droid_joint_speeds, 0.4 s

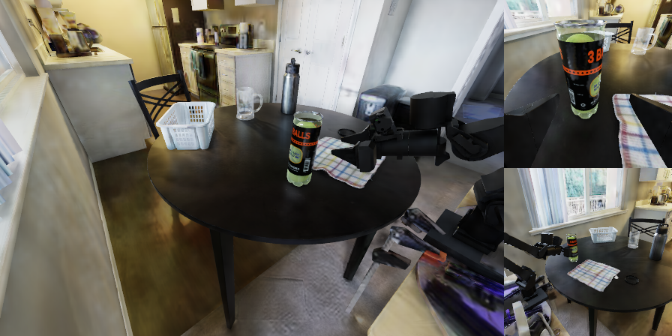R joints 18 59 15 26 0 1, 314 101 149, 90 29 -32, 31 -95 -1, 86. Camera 66 591 410, 66 -51 -56, -61 -79 0

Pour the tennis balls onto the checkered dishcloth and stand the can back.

[0.05, 0.20, -0.14, 0.42, -0.01, 0.00, 0.00]
